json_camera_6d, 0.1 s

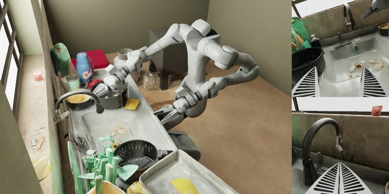R -305 1 1421, -72 63 -29, -64 -45 62, 0. L 71 117 1388, -87 48 -6, -23 -31 92, 119. Camera 1107, 0 -83 -56
{"right": {"position": [-0.305, 0.001, 1.421], "rotation": [-0.262, -0.629, -0.732, -0.642, -0.453, 0.618], "gripper": 0.000}, "left": {"position": [0.071, 0.117, 1.388], "rotation": [-0.425, -0.821, -0.381, -0.234, -0.307, 0.923], "gripper": 0.119}}

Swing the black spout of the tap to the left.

{"right": {"position": [-0.299, 0.022, 1.377], "rotation": [-0.257, -0.651, -0.714, -0.641, -0.438, 0.630], "gripper": 0.000}, "left": {"position": [0.071, 0.117, 1.388], "rotation": [-0.425, -0.821, -0.381, -0.234, -0.307, 0.923], "gripper": 0.119}}
